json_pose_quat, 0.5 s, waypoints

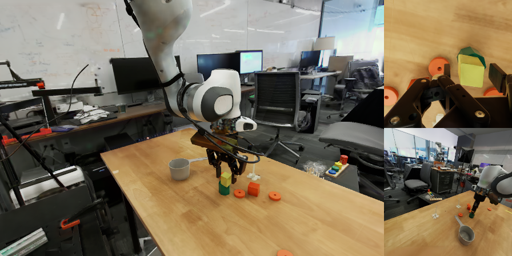R 588 52 63, 0 0 -100, -27 96 0, 56. Camera 209 -355 429, 51 80 -32, 83 -55 -6
{"arm": {"position": [0.588, 0.052, 0.063], "rotation": [0.000, 0.137, -0.991, 0.000], "gripper": 0.056}}

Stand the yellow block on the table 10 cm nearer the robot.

{"arm": {"position": [0.587, 0.052, 0.063], "rotation": [0.000, 0.133, -0.991, 0.000], "gripper": 0.012}}
